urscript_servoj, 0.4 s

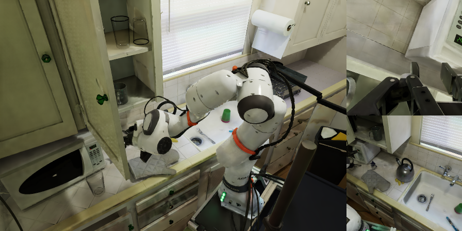R joints -18 -17 50 -145 -109 154 118, 510 246 320, 90 -7 -43, -9 93 -34, 35. Camera -250 738 1105, 52 -60 -61, -76 -66 0
servoj([-0.3105, -0.3045, 0.8720, -2.5328, -1.9049, 2.6926, 2.0512])
rq_move(155)

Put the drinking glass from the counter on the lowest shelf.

servoj([-0.3046, 0.1878, 0.9000, -2.3773, -2.3610, 2.7267, 2.4374])
rq_move(158)
